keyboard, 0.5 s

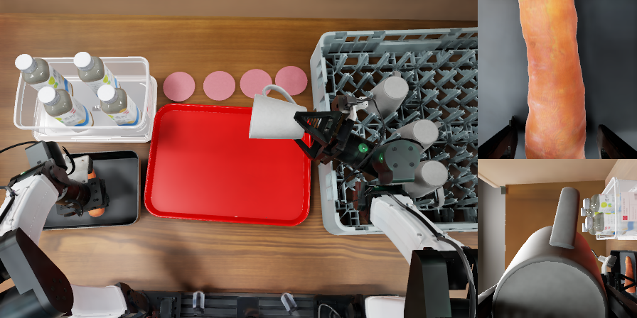R 98 631 219, -90 -7 42, -8 100 -2, 66. L -374 860 101, 0 100 -2, 97 0 25, 55. Camera 880, -2 97 23, 100 2 0

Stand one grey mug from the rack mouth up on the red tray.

R> x41 L> d16 r76 w10 i2 l4 x1
